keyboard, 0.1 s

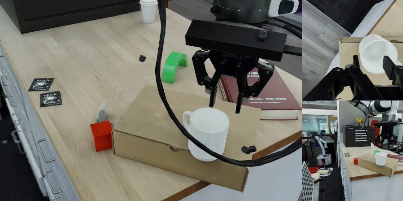R 139 361 495, -1 100 -3, -92 1 39, 44. Camera 590, 0 58 81, 100 0 0

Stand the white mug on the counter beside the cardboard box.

> d2 f3 x1
